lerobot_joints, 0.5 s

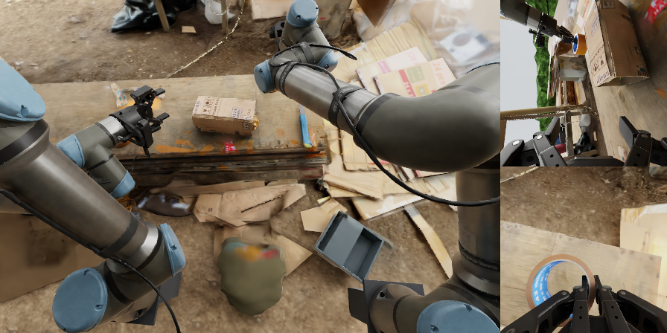R joints -56 -137 -68 -48 87 13, 780 -27 334, 29 11 -95, 35 -94 0, 13. L joints -52 -116 -143 36 30 126, 558 348 417, 81 -47 -36, -34 12 -93, 87. Camera 93 17 1014, 39 6 -92, 8 -100 -3
{"right_j1.pos": -56.5, "right_j2.pos": -137.2, "right_j3.pos": -68.1, "right_j4.pos": -48.4, "right_j5.pos": 87.1, "right_j6.pos": 12.8, "right_grip.pos": 14, "left_j1.pos": -51.8, "left_j2.pos": -116.3, "left_j3.pos": -143.4, "left_j4.pos": 36.4, "left_j5.pos": 30.1, "left_j6.pos": 125.9, "left_grip.pos": 99}

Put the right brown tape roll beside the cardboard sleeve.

{"right_j1.pos": -49.2, "right_j2.pos": -138.1, "right_j3.pos": -66.4, "right_j4.pos": -49.6, "right_j5.pos": 85.1, "right_j6.pos": 19.7, "right_grip.pos": 0, "left_j1.pos": -51.8, "left_j2.pos": -116.2, "left_j3.pos": -143.4, "left_j4.pos": 36.4, "left_j5.pos": 30.1, "left_j6.pos": 125.9, "left_grip.pos": 100}
